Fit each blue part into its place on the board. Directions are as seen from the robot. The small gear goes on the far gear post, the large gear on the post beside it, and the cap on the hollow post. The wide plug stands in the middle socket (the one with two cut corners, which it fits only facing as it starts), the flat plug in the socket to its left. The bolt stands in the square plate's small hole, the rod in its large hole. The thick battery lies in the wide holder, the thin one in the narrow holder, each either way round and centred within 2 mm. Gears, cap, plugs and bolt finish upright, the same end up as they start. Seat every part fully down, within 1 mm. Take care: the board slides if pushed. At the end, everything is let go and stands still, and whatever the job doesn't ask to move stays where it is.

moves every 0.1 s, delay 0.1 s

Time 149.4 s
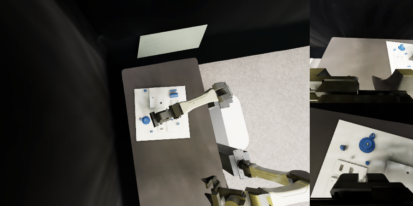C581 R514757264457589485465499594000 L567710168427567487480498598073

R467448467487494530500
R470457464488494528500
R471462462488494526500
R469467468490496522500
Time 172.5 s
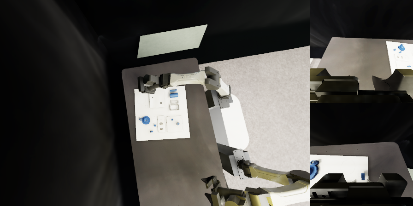C581 R484755312436577493490500599034 L567710168427567487480498598073

R500491505
R500491505
R500491505
R500491505
R500491504
R500491502
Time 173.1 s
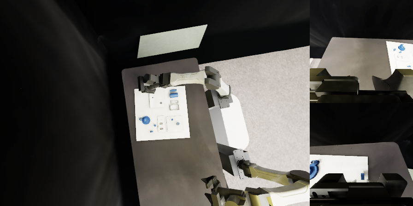C581 R484755313436577493489501599034 L567710168427567487480498598073

R500492500
R500492499
R500492499
R500492499
R499492500
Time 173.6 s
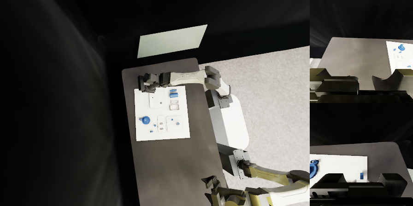C581 R484755313436577492489501599034 L567710168427567487480498598073

R499492500
R499492500
R498492500
R498492500
R498494500
R499496500
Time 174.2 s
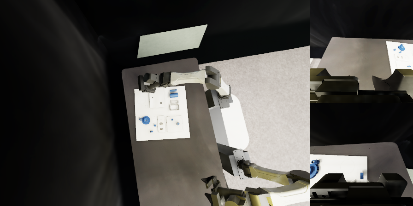C581 R484754313436576492489501599034 L567710168427567487480498598073

R499498500
hold
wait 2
R491497500501500503500
R482495499501499505500
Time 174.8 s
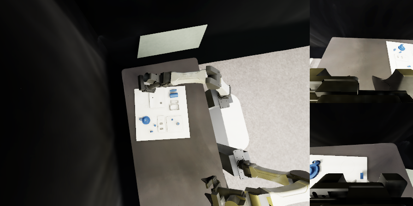C581 R484753314435576492489501599034 L567710168427567487480498598073

R477496499501499507500
R476502499501499507500
R486519499501500502500
R493531498500500497500
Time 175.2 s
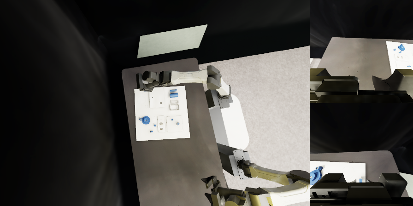C581 R479746314429570493489499599034 L567710168427567487480498598073

R498538498500500495500
R500541499500500493500
R501543499500500493500
R501542499500500493500
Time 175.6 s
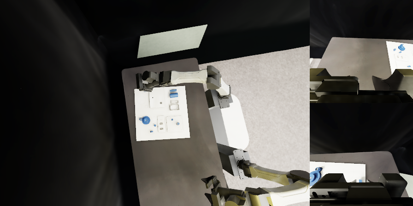C581 R478746314429570493489499599034 L567710168427567487480498598073

R503543499500500492500
R504543498500500492500
R506545498500500491500
R506544498500500491500
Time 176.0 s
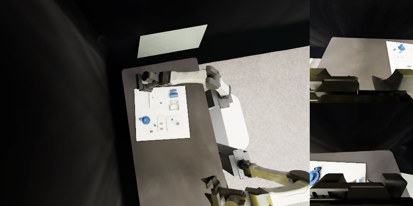C581 R478748314430571493489499599034 L567710168427567487480498598073

R506544499500500491500
R506543499500500491500
R506542499500500491500
R506541499500500492500
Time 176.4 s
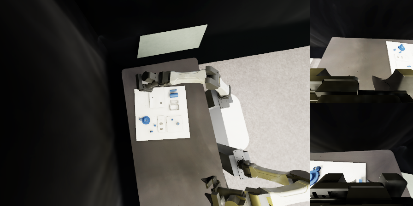C581 R479749314430571493489499599034 L567710168427567487480498598073

R506540498500500492500
R506536499500500493500
R505527500500500494500
R504515500500500497500
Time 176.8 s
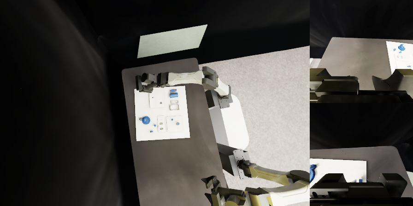C581 R480757314435575492489500599034 L567710168427567487480498598073

R502505500
hold
hold
R499496500
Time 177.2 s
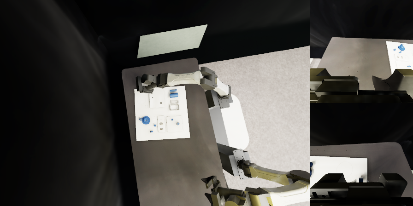C581 R481759314436577492489501599034 L567710168427567487480498598073

R499496500
R499496500
R498495500
R497495501
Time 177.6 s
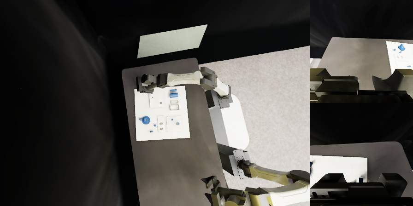C581 R481760314437577492489501599034 L567710168427567487480498598073

R497495500
R498495500
R498495500
R499496500
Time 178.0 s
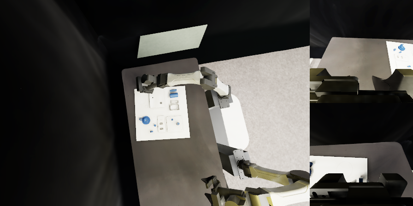C581 R481760314436577492489500599034 L567710168427567487480498598073

R499496500
R499496500
R499496500
R500496500
R500497500
R500498500500500500467
R500499500500500500467
R500498500500500500481
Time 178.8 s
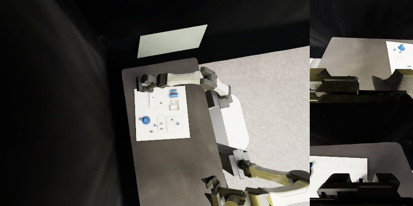C581 R481760314436576492489500599009 L567710168427567487480498598073

R500498500500500500491
R500498500500500500491
R500498500500500500491
R498489500500500502491
R497481500500500503491
R496468500500500505491
R495454501500500507491
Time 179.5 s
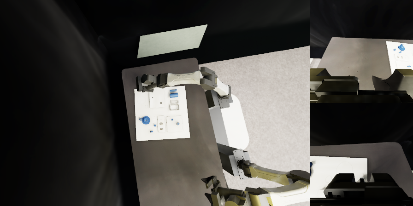C581 R480759314436576492489500599009 L567710168427567487480498598073

R501452488503501506491
R508455475505501505491
R509467476505501502491
R516484468505502499491
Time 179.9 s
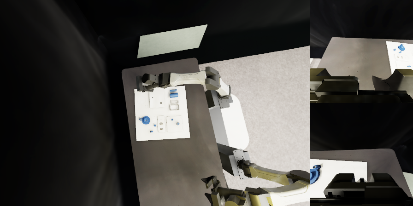C581 R479745309429571494487495599009 L567710168427567487480498598073

R523500469506504496491
R527509472506507494491
R527506468507507494491
R524499467507507496491
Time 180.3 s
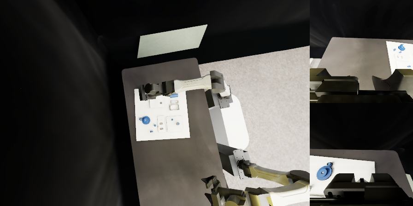C581 R484746299431573498486490599009 L567710168427567487480498598073

R525495469507507497491
R526493470507507498491
R526494470507508498491
R525496470507508497491
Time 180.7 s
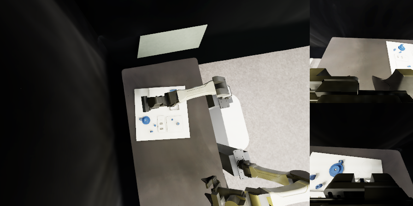C581 R490743284431572504488483598009 L567710168427567487480498598073

R526502469507508496491
R527507470508508495491
R524508471508508495491
R523511471508508495491
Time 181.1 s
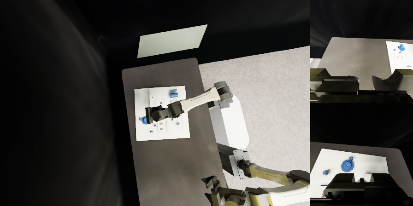C581 R498744271433573511489476596009 L567710168427567487480498598073

R520515470508507495491
R517520476507507494491
R519526476507507493491
R520525478507507493491
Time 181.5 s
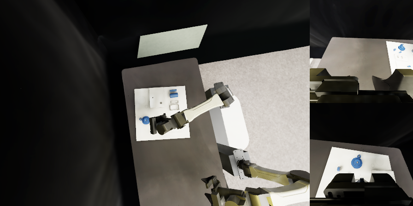C581 R503744260433573515491472595009 L567710168427567487480498598073

R517521481506506495491
R515519482504505496491
R512519486503505496491
R509521489503505496491
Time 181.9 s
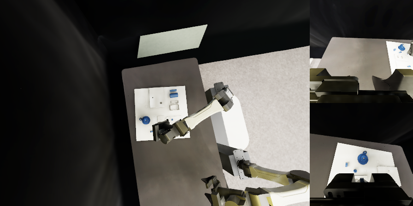C581 R507746252435574518492469595009 L567710168427567487480498598073

R506523495504504496491
R505525500504503495491
R504523502504503495491
R504523504504503495491
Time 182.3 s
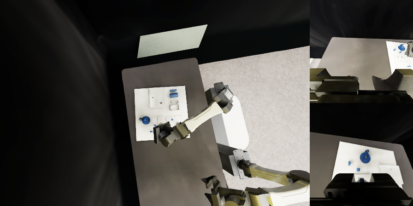C581 R508748250436574519492469595009 L567710168427567487480498598073

R505525504505503495491
R505525504505503495491
R506526505505503494491
R507527505505502494491
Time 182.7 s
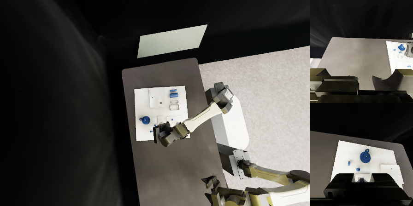C581 R508749251436574520493468594009 L567710168427567487480498598073

R507525504505502494491
R506523504504502494491
R506523504504502494491
R506523504504502494491
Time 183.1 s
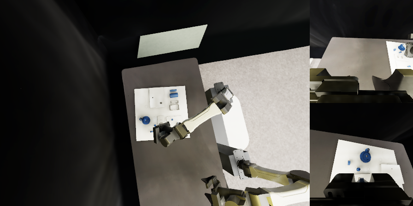C581 R508750251437575521493467594009 L567710168427567487480498598073

R506522504504502495491
R506521504504502495491
R505518503503502496491
R504511502502501497491
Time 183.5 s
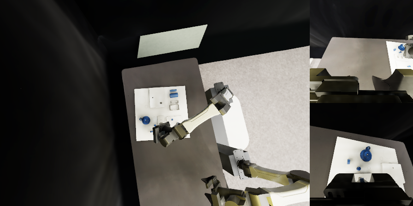C581 R510755252440576524492465593009 L567710168427567487480498598073

R502502501
R500497499
R499496499
R499496499
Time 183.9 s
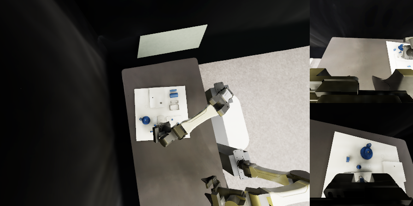C581 R510756252441577525492464593009 L567710168427567487480498598073

R499497498
R499497498
R499497499
R499497499
R498497499
R498497499
R499497500
R498497500
R498497500
R499497499
R499497499
R499497500
R499497499
R500502499501500500491
R500507499501500498491
R500507499
R501511500
R502516501503500497491
R503517501503500496491
R503517501503500496491
R503517501503500496491
R503517501503500496491
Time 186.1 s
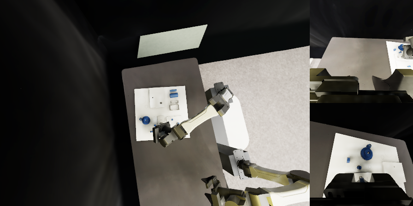C581 R510756252441577524493465593009 L567710168427567487480498598073

R503516501503500496491
R504514502503500497491
R504509502502500497491
R501505499500500499491
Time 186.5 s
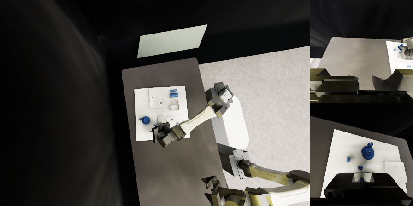C581 R510759252442577526492463593009 L567710168427567487480498598073

R499506497499500500491
R498506497
R496506496
R495506494
R495506495
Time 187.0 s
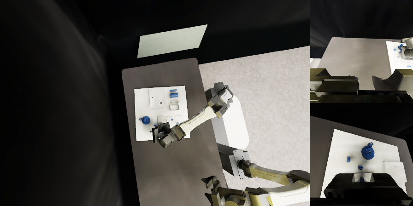C581 R510759252443577527492462592009 L567710168427567487480498598073

R495506495
R495506495
R495506495
R495506495
R495506495
R495505495
R495505495
R496506492497499502491
R498506489497499503491
R499507486497499505491
R500507482497499507491
